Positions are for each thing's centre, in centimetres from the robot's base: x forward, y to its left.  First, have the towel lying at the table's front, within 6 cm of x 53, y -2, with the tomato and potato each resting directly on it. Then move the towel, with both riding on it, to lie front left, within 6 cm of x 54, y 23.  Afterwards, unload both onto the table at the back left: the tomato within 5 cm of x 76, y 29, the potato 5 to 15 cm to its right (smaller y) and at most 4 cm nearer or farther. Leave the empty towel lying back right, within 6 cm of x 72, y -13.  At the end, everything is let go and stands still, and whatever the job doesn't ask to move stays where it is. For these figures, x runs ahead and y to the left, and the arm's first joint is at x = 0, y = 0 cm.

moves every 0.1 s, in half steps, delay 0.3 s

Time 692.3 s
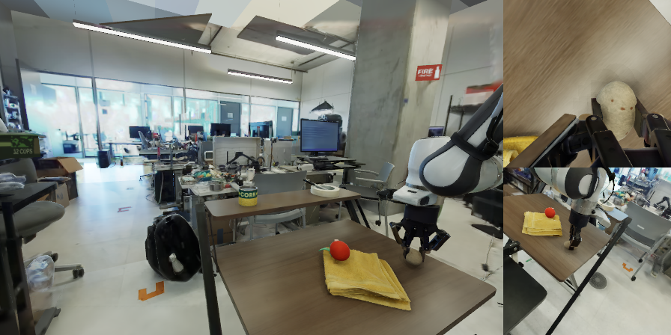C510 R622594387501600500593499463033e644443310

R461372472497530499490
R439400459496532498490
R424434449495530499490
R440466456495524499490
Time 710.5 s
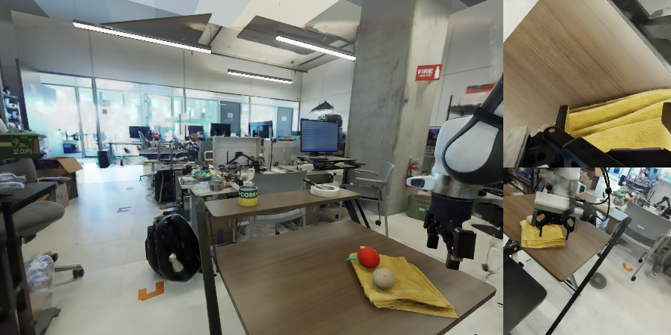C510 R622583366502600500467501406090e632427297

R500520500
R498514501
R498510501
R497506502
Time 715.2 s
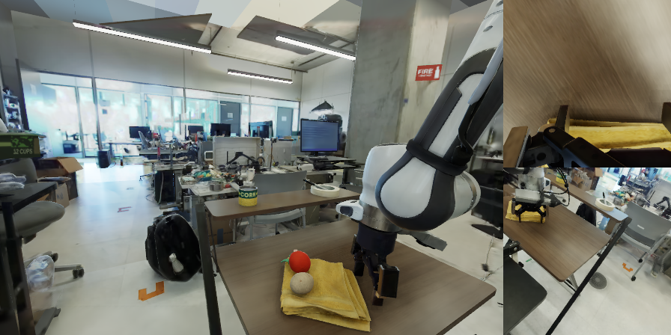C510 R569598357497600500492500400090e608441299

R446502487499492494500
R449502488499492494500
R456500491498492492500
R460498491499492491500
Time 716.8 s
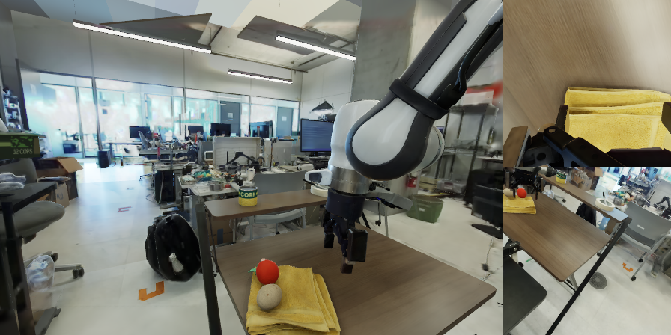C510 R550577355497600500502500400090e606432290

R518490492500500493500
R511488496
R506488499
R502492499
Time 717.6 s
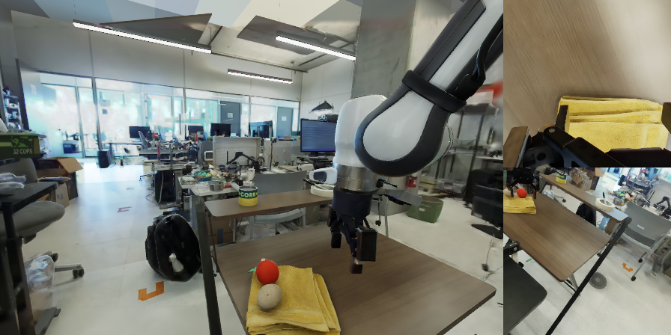C510 R554576353500600499502499400090e607430289

R499504503
R498504504
R498504504
R498504504
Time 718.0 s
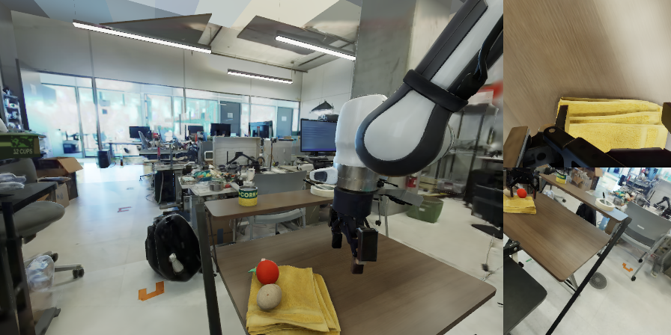C510 R554576353500600499502499400090e607429288

R498504504
R497504502
R470492504
R440482505
R439480506
R422486506
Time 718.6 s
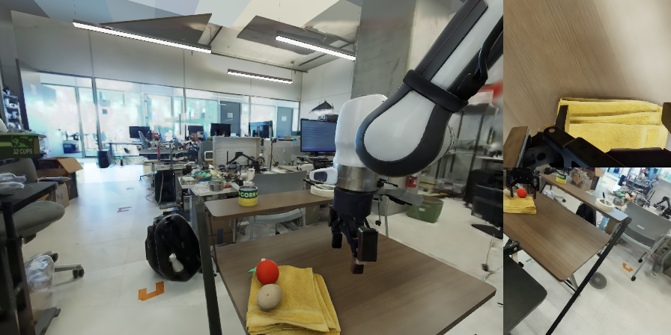C510 R554576353501600500502500400090e607429288

R414496508498502501500
R405504511498504501500
R421508511
R416512511497504499500
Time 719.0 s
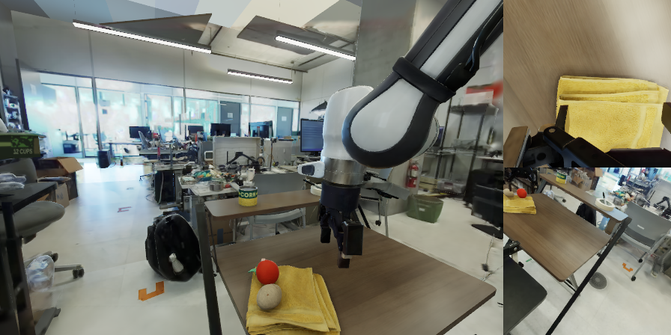C510 R545572352500600500502500400090e604430287

R412512512
R401510513497506499500
R417510513
R413512513
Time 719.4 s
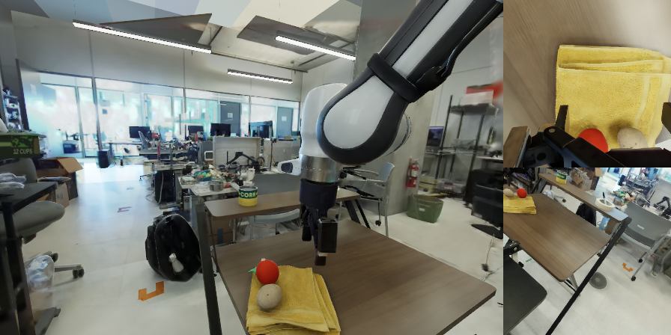C510 R535572353500600501501501400090e600433286

R410514513498504501500
R401514513498506501500
R417512513
R415522512
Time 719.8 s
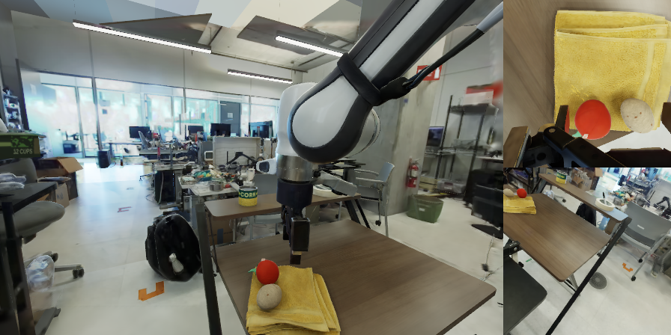C510 R523572353500600501499501400090e595438287

R413532513496504500500
R409538514496506500500
R420536514
R437546511
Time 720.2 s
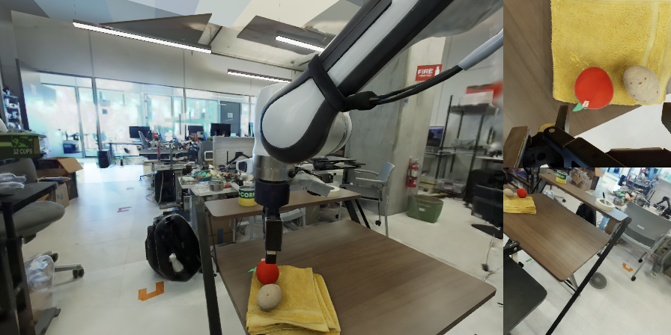C510 R512572353500600501497501400090e590445287

R458552511
R471552510
R478548510
R481540507
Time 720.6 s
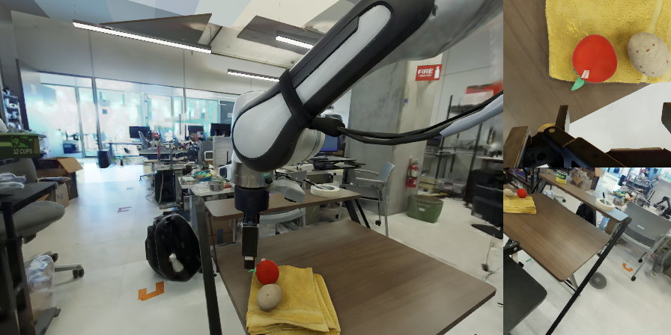C510 R501576354501600501495501400090e585455288

R482532506
R483526503
R485524502
R485524502
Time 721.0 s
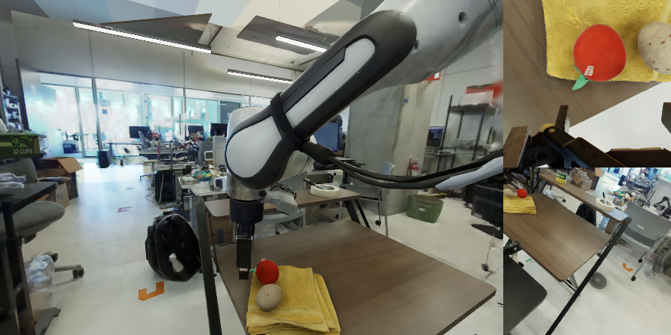C510 R498583355501600501495501400090e582463289

R487524501
R489520502
R491514501
R494510501
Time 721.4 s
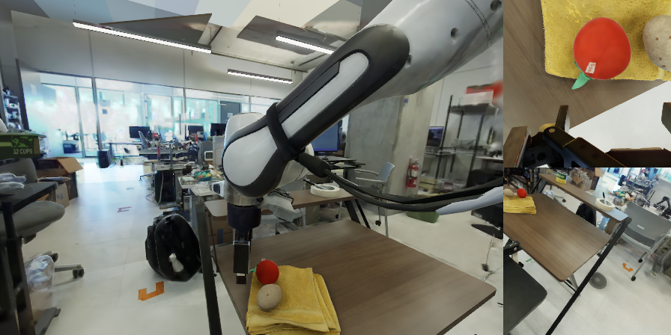C510 R497586355501600501495501400090e582466289

R494506501
R496506500
R496506500
R496506498
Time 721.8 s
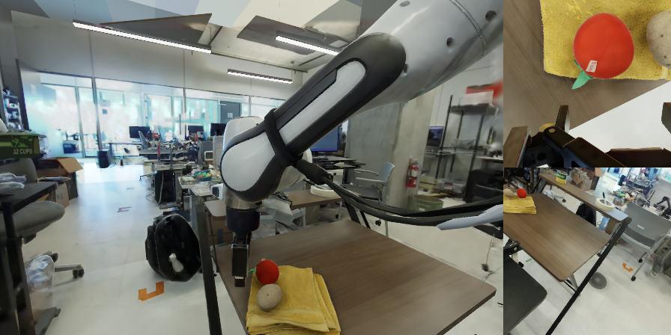C510 R497587355501600501495501400090e581468289

R496504498
hold
hold
hold
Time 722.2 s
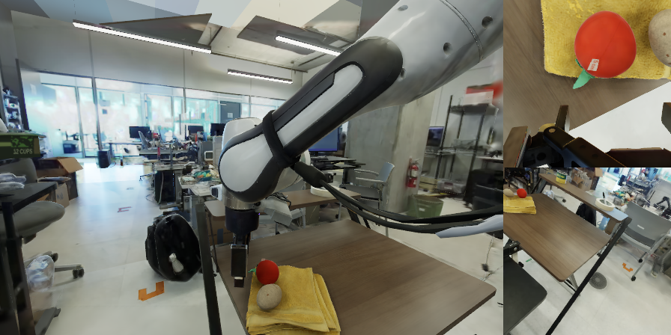C510 R496588356501600500495500400090e581470289

hold
hold
hold
hold
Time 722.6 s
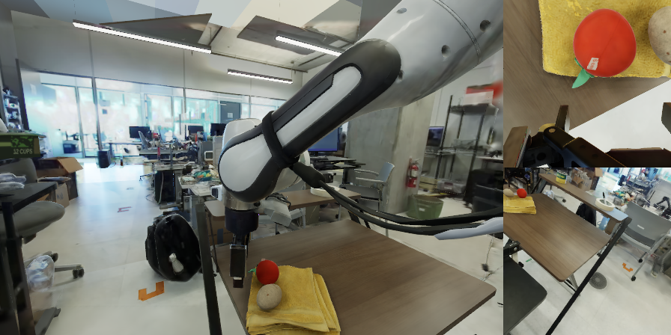C510 R496588356500600499494499400090e581470290

hold
R502516503
R502532508
R502548508
R499560510502500499500
R496558509
R493550508
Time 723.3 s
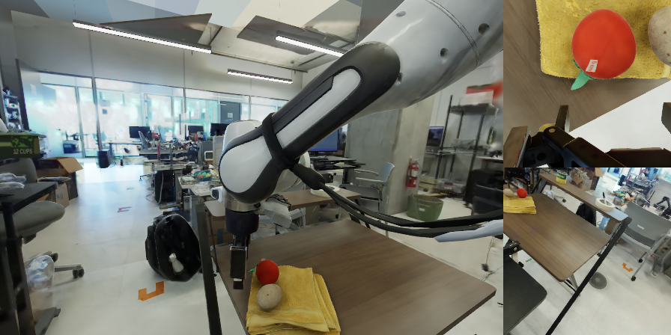C510 R496590355500600499494499400090e581472290

R503530510
R512512509
R526490501504498502500
R539476491505494504500
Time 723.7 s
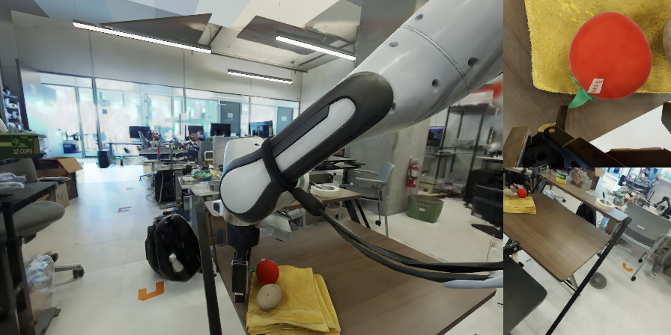C510 R497597355501600498493498400090e581477291

R558474473504488502500
R574474457503484501500
R578478448502484499500
R579484445502484499500
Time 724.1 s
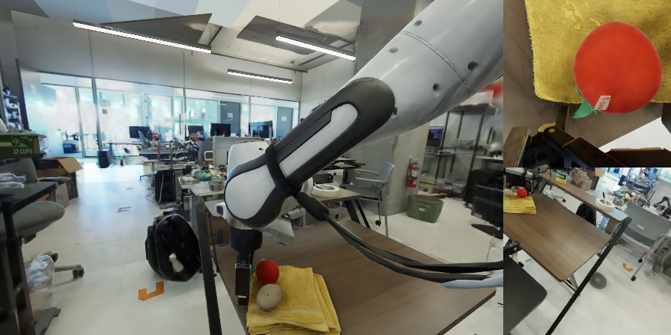C510 R499599356500600499494499400090e581476291

R571488452502486499500
R562492459503486501500
R541476471503490501500
R521458481503492501500
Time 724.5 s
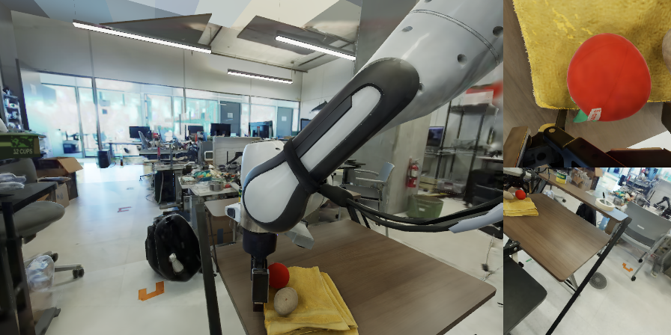C510 R507598351500600498500498400090e583466291

R506424490504494500500
R496396493505494501500
R503376494504494500500
R513364490502496496500
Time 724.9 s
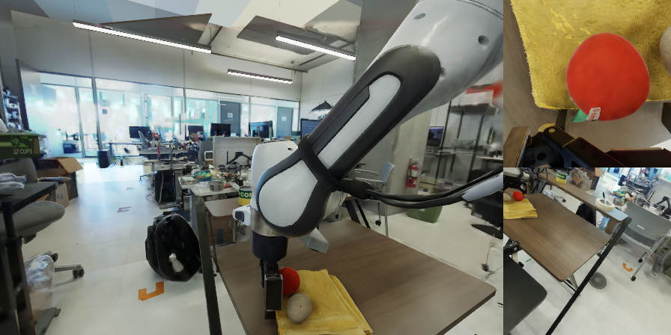C510 R511598347501600497502497400090e584461290

R522398490502496496500
R526436489502496496500
R528474488
R526496489
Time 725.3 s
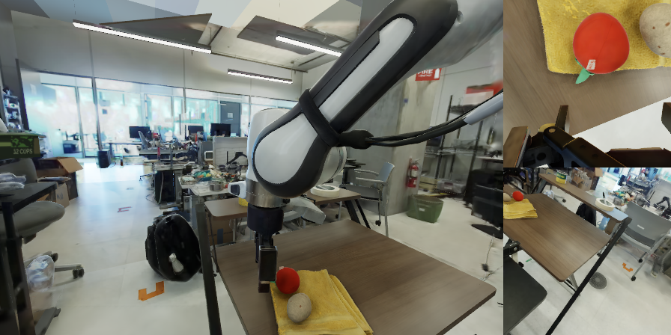C510 R507584348498600498503498400090e587452288

R523502491
R518498494
R513492499
R508490502
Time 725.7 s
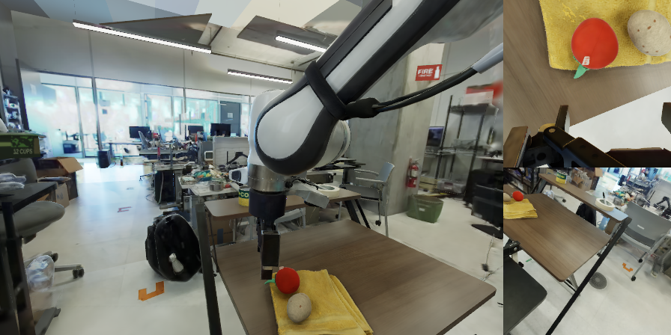C510 R508576347499600498504498400090e589447287

R505490504
R502494503
hold
R498504501
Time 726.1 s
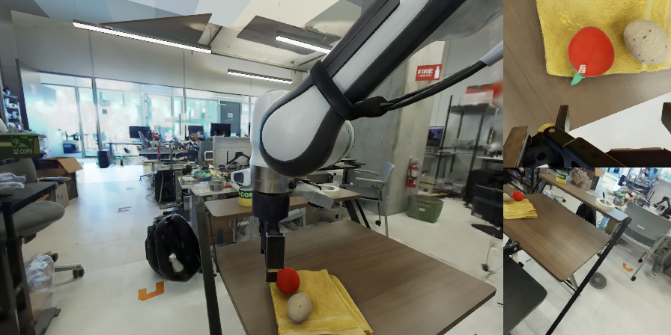C510 R510576346500600498505498400090e589445286

R497504502
R497504502
R497504502
R497504502
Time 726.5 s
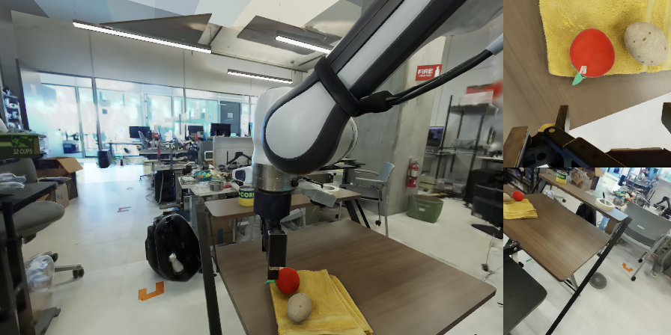C510 R511575346500600499505499400090e590444286

R497504502
R497504502
R497504502
R520486507500502500491
R543468510500502500491
R550468510502516503494
R550470506502530508500
R543478498503542510500
R536488491503550512500
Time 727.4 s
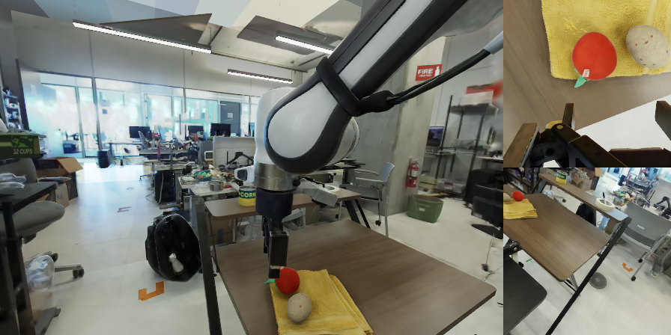C510 R513575347500600500504500400080e591443286

R531494486503554512500
R530498487501556513500
R526500489503556512500
R523500491503556512500
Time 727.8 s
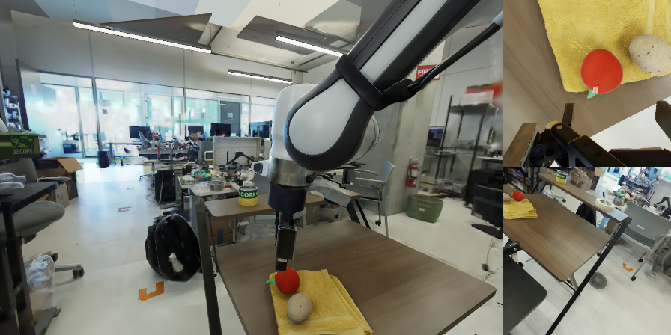C510 R517573350495600503486502401080e594439286

R519502493504556514500
R517504493504556514500
R516514495503552512500
R515524498502550511500
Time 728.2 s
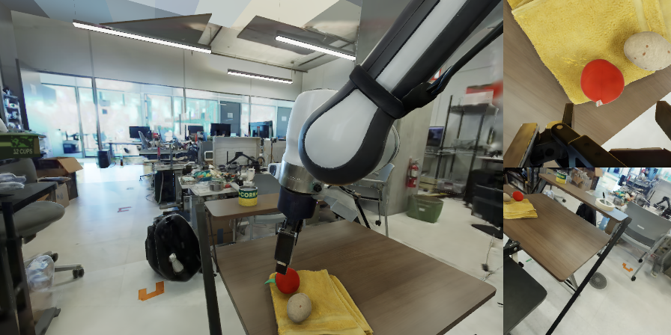C510 R520575350489599507460502408080e594437284

R510532501502536508500
R504538502500522504500
R499538505501512502500
R498534508500508500500
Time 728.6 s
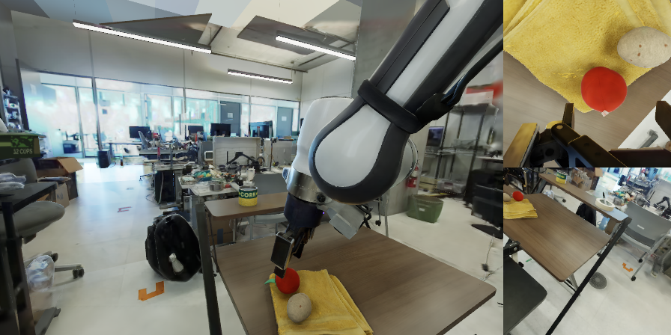C510 R522578350485598512439500421080e592437283

R494528510500506500500
R491524512
R489524513
R489524513
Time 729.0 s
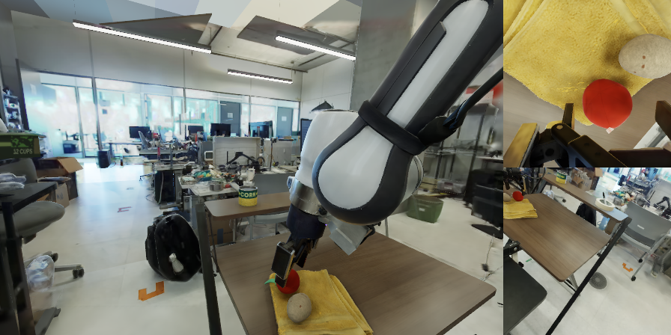C510 R523583349485598513435500424080e591440283

R489524513
R489518513
R490514510
R492508509
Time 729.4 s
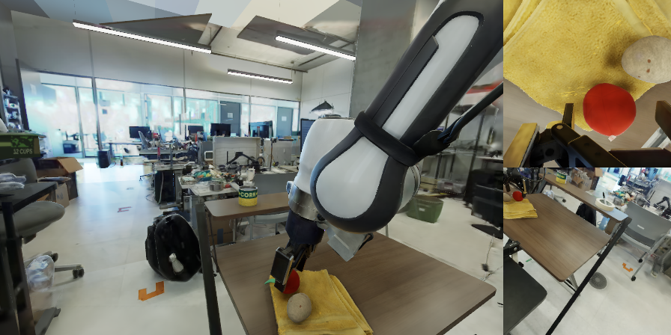C510 R522586350485598513435500424080e590442284

R492506509
R493504508
R493504508
R495504507
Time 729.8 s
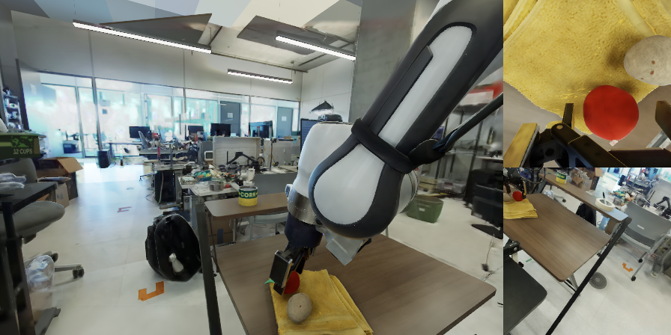C510 R522587350485598513435500424080e589443285

R496504505
R498504501
hold
hold
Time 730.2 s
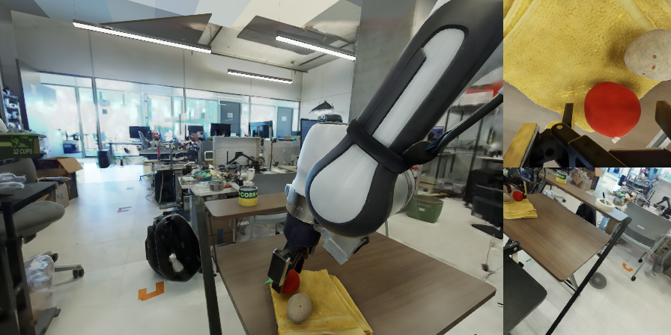C510 R521587351484598514433500426080e589444285

hold
hold
hold
hold
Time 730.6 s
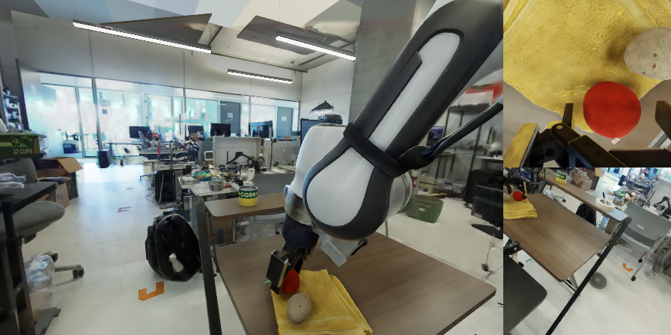C510 R521588351485598514433500426080e588445284

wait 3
R502498499498500501460
R502496499498500501460
R502496499500500500460
R502496499500500500460
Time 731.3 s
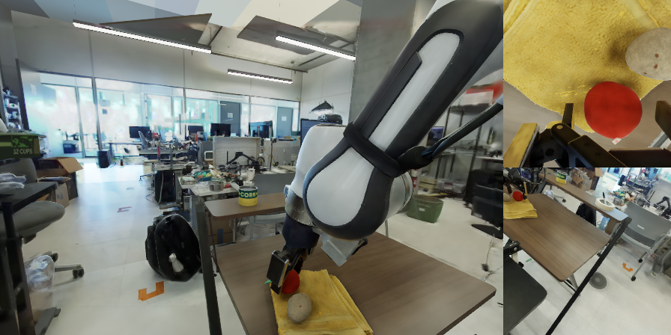C510 R521588351485598514433500425079e588445284

R502496499500500500460
R502496499500500500460
R502496499500500500460
R502496499500500500460
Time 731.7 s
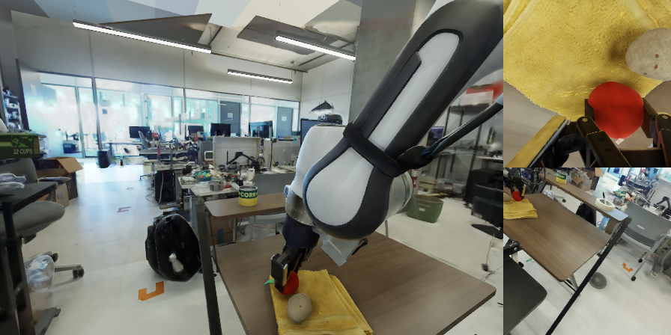C510 R521588351485598514434500425044e588445284

R501496497500500500460
hold
hold
hold
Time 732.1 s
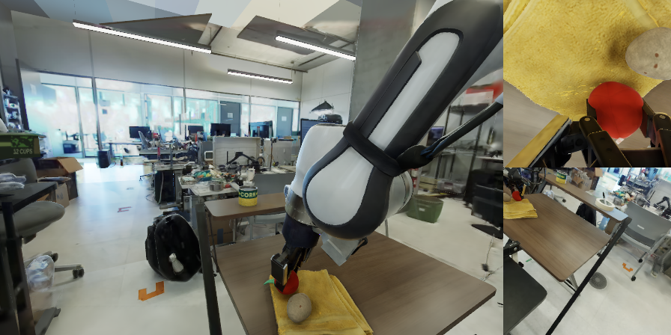C510 R521588351485598514434500425042e588445284

hold
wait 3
R505462497
R509426492
R495398524502500503490
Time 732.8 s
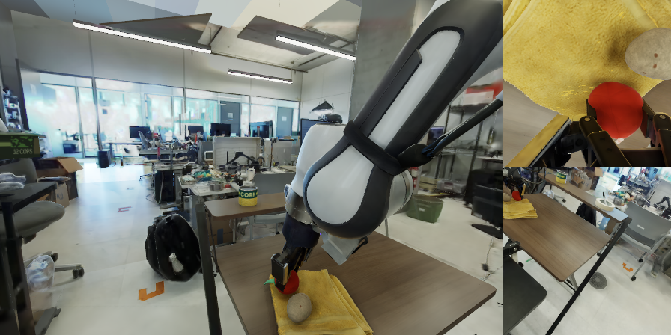C510 R521588351485598514433500425042e588444284

R482384552506500506490
R471414577507500508490
R464452590507500505490
R457488597507498505490
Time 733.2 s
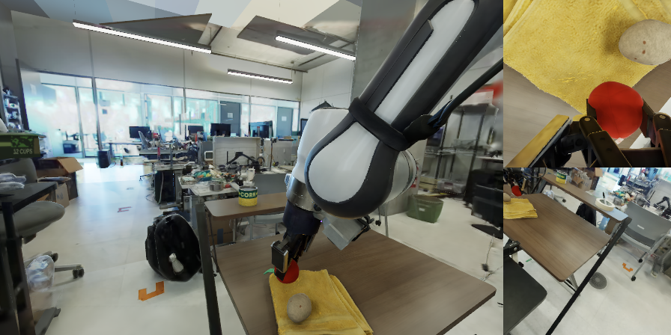C510 R520579352483598514433499426042e590440283

R458512580506498503490
R452536581506498503490
R444552583507498505490
R435560591507498505490
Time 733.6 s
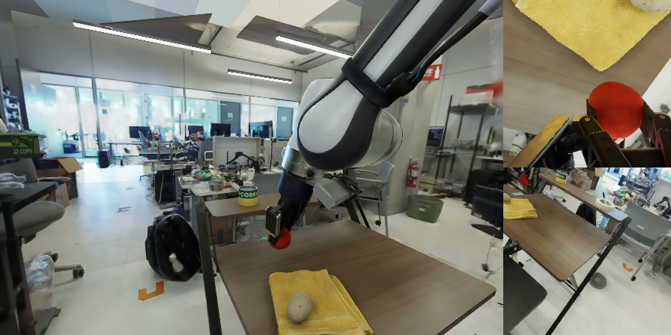C510 R517567363480596517433499426042e593437283

R444554579506498506490
R445570569506498506490
R450580557506496506490
R450586550506496506490
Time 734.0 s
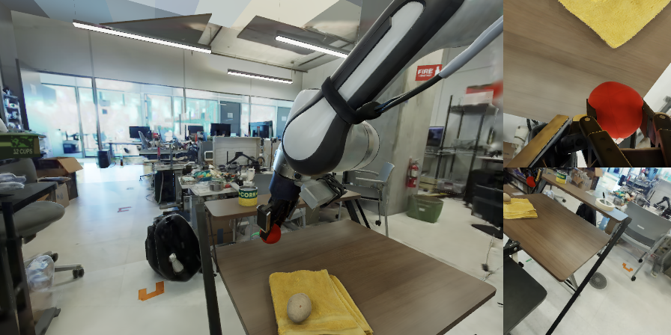C510 R513569371478596519432499426042e591443287

R453584543506498506490
R459566537506498506490
R464556533505498504490
R466548529505498504490
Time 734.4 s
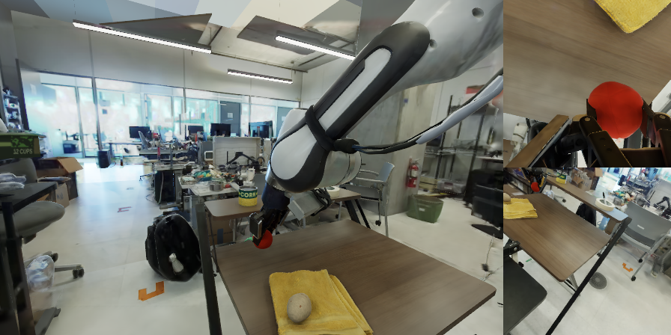C510 R508578378477595520433500426042e588455292

R469544527503498505490
R474542522
R477540520
R479540519
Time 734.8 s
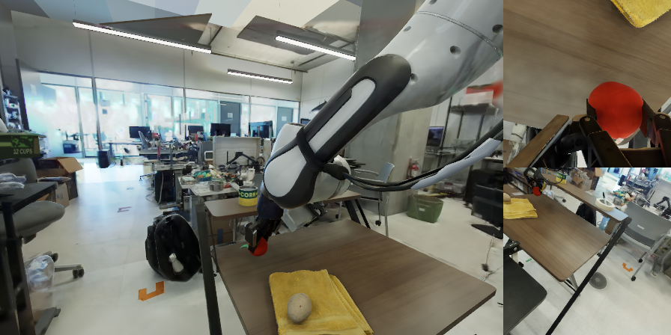C510 R506584380476595521433500426042e587462293

R480538517
R479538515
R482534513
R483528510
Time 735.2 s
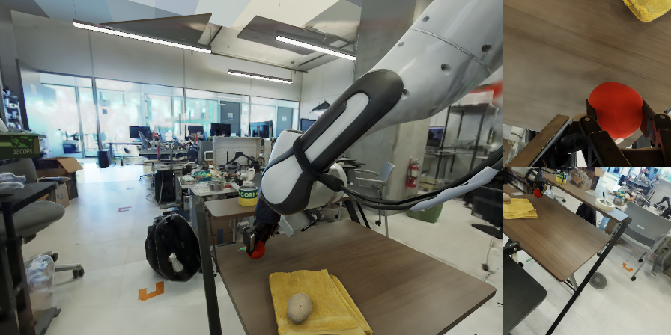C510 R504588382475594522433500426042e586467294

R484524509
R486520508
R488518507
R488518507
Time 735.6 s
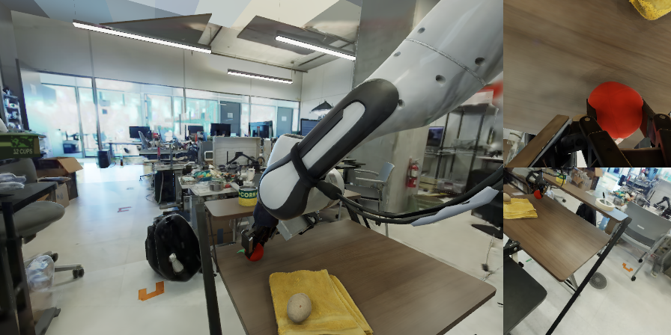C510 R503590383475594522433500426042e586470295

R491516508
R492512507
R496506505
hold
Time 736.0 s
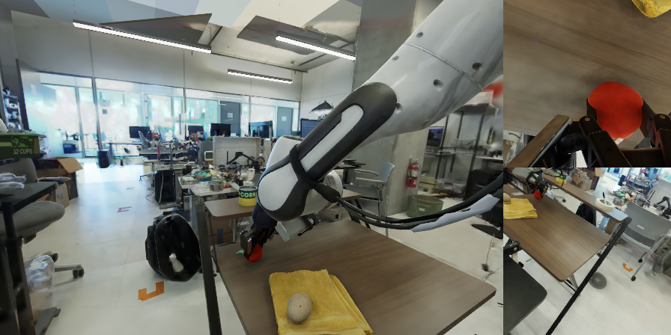C510 R502591383475594522433499426042e586471295

hold
R501496497
R501498497
R502498496
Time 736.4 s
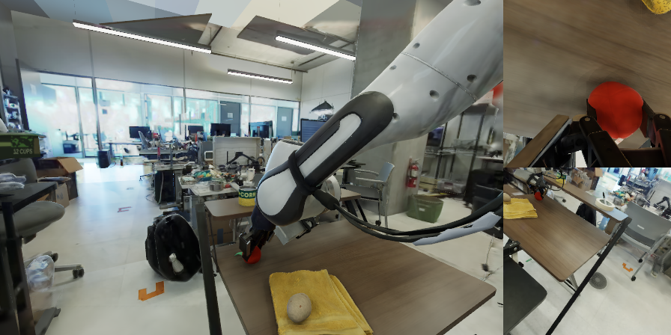C510 R502593384474594522433499425042e586474296

R503498498
R503498498
R503498498
R503498498
R503498498
R503498498500500500528
R503498498500500500528
R503498498500500500528
R503498498500500500520
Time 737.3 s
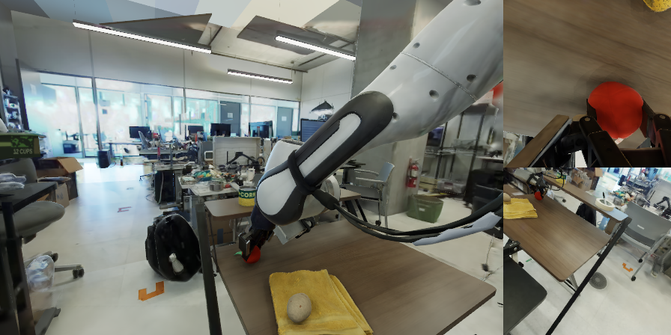C510 R501593384474594522434499425042e586474296

R512464489500500500510
R521432481
R524416474501486497500
R527410471501470495500
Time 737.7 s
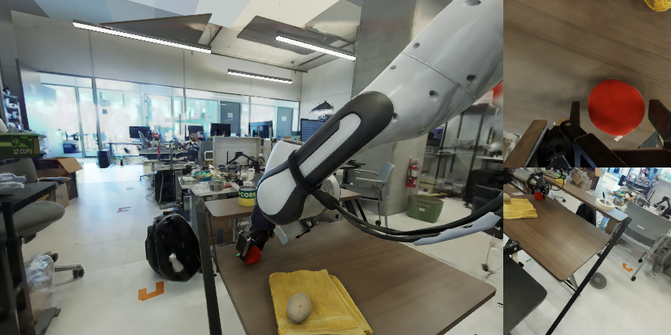C510 R502593384474594522434499425070e586473296

R531420461500458493500
R536434454499452491500
R541448446498450489500
R542458441498448489500
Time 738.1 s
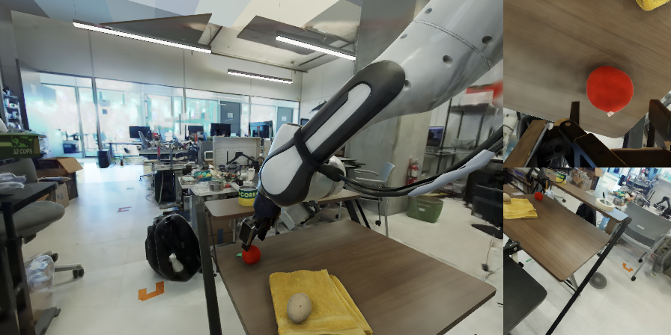C510 R503582382474594521440501420070e588463295

R542468436498448489500
R542472434498448489500
R541478432499448491500
R541482432499448491500
